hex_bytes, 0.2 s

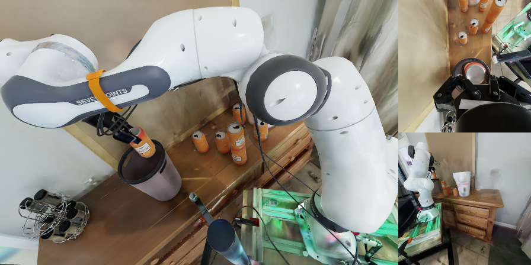R -327 361 365, 20 97 17, 54 4 -84, 58. Camera 725, -20 73 65, 96 27 0

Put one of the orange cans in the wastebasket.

76E813A4E7E38097EECE0
